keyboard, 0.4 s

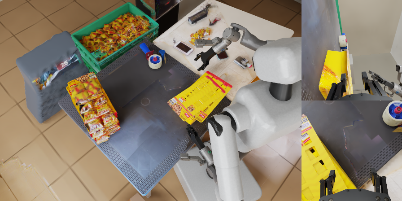R 260 1091 891, -57 82 -7, -15 -2 99, 70. L 188 1199 528, -48 0 88, 0 -100 0, 32. Camera 1293, -2 86 51, 100 2 0

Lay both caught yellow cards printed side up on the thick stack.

L> a1 r3 s10
